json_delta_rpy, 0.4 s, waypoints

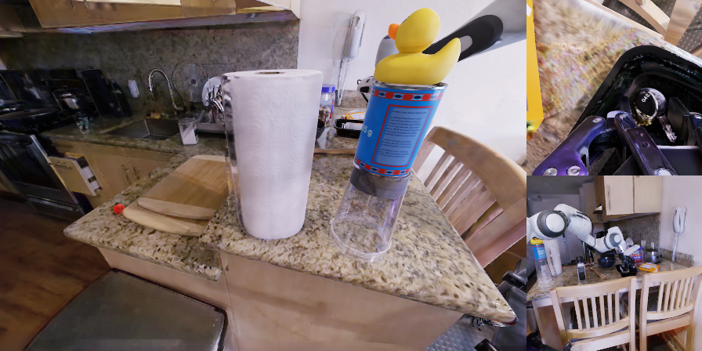R 711 -313 27, 10 -35 -93, -89 38 -24, 41. Camera 328 543 303, 70 -49 -53, -58 -81 -2

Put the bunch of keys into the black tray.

{"arm": {"position": {"x": -12.0, "y": 20.3, "z": 73.9}, "rotation": {"roll": 0.0, "pitch": 0.1, "yaw": -0.1}, "grip": 0.92}}
